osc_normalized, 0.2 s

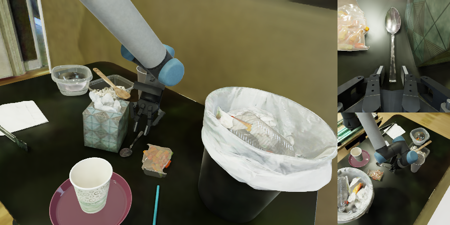R 586 -76 24, -47 -18 -86, -35 93 0, 31. Camera 128 -482 507, 70 46 -54, 63 -77 15

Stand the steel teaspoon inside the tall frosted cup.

[-0.002, 0.001, -0.005, 0.000, 0.000, 0.000, 1.00]
